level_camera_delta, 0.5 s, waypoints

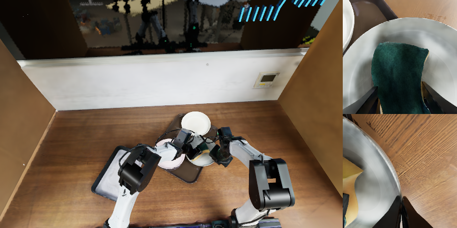R 227 844 389, -11 98 14, 72 18 -67, 3. L 144 853 457, 68 67 31, 48 -9 -87, 46. Camera 889, -1 76 65, 100 1 0

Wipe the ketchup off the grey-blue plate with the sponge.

R502499504501504500497 L514529506491498506458
